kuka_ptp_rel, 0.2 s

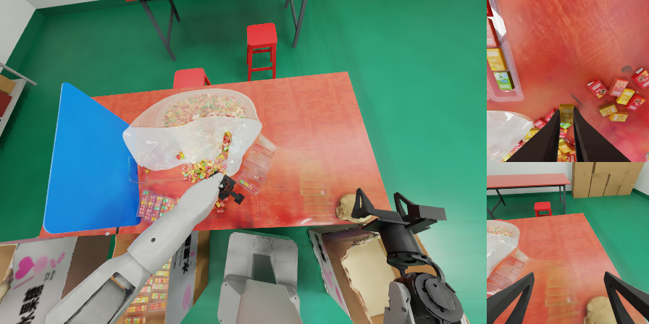R joints 32 -3 -3 126 -4 -27 -1, 436 -251 386, 92 -2 -40, -2 -100 0, 89. L joints 11 30 -43 -71 -59 -1 63, 439 226 44, -1 2 -100, -88 48 2, 15. Torso joints -87. Base. Head 15 60. Camera 353 67 840, 29 11 -95, 13 -99 -8

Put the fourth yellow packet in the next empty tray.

L: PTP_REL {A1 3.78, A2 -5.26, A3 0.07, A4 3.92, A5 -0.05, A6 3.43, A7 1.39}
L: GRIP(13.3)
